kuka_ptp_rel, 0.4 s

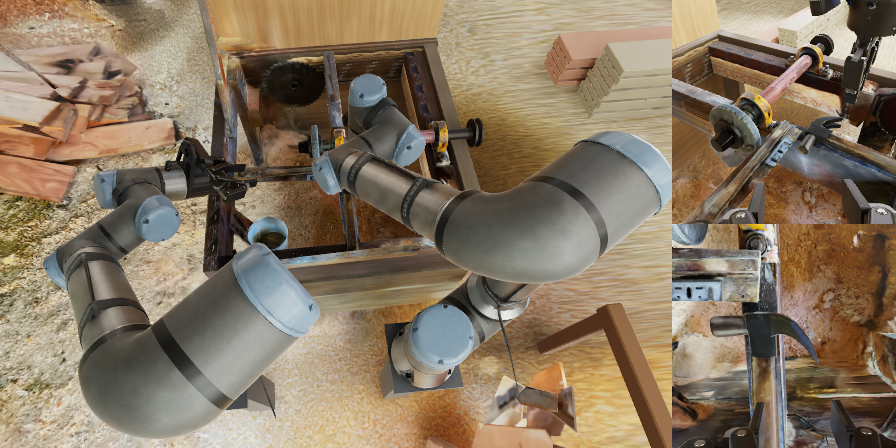R joints -61 -91 -122 -57 90 30, 447 -149 128, 0 0 -100, -2 -100 0, 48. L joints -51 -69 -139 -77 34 106, 421 134 220, 41 -74 -54, -86 -51 4, 56. Camera -153 -47 1011, 47 -2 -88, -9 -100 -2

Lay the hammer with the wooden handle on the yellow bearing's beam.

R: PTP_REL {A1 0.05, A2 -0.03, A3 -0.02, A4 0.04, A5 0.00, A6 0.05}
R: GRIP(48.0)
